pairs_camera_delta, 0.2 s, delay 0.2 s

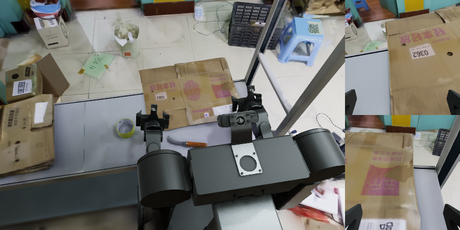R 325 -87 1221, -17 -55 82, 98 -18 8, 87. L -92 -10 1190, -8 -58 81, 99 4 13, 97. Camera 1113, 0 -52 -86

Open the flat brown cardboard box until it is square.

R: position x=-42 y=-9 z=+14 rotation rx=-6.1 ry=-0.8 rz=-5.9 grip=-21 | L: position x=+38 y=+7 z=+0 rotation rx=-0.6 ry=-6.3 rz=+16.9 grip=-10
